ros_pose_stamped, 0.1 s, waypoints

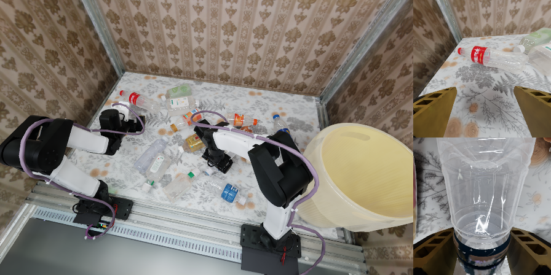R 244 -82 25, 9 -7 -99, -48 -88 2, 61. L 377 348 73, 88 19 -43, 17 -98 -10, 94. Camera -92 -100 751, 53 10 -84, 19 -98 0
right_pose: {position: {x: 0.2443, y: -0.0820, z: 0.0246}, orientation: {x: 0.967, y: -0.248, z: 0.050, w: 0.023}}
right_gripper: {position: 0.0610}
left_pose: {position: {x: 0.3768, y: 0.3477, z: 0.0734}, orientation: {x: -0.843, y: -0.044, z: -0.529, w: 0.087}}
left_gripper: {position: 0.0940}

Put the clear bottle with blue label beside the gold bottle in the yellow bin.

right_pose: {position: {x: 0.2442, y: -0.0846, z: 0.0476}, orientation: {x: 0.968, y: -0.244, z: 0.060, w: 0.022}}
right_gripper: {position: 0.0210}
left_pose: {position: {x: 0.3768, y: 0.3477, z: 0.0735}, orientation: {x: -0.843, y: -0.044, z: -0.529, w: 0.087}}
